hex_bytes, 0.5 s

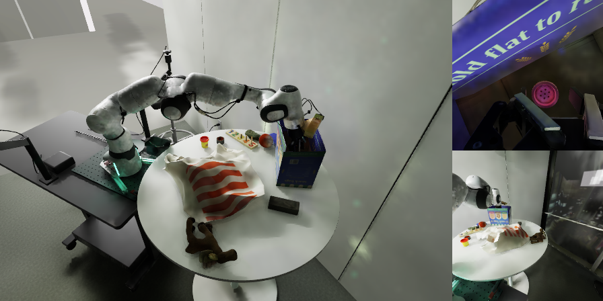R 350 755 950, 28 96 -1, -54 15 -83, 67. Camera 857, 0 62 79, 100 0 0

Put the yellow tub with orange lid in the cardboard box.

95077029B81D90B84A3A9
